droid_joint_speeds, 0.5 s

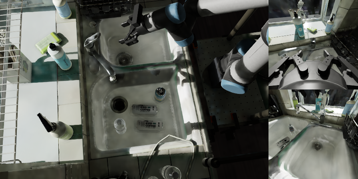R joints -212 -86 128 -180 -77 -12, 580 -139 438, 74 -19 -64, -25 -97 0, 80. Camera 596 414 1309, -4 -30 -95, -99 13 0

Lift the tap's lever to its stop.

[0.00, 0.00, 0.00, 0.00, 0.00, 0.00, 0.00]
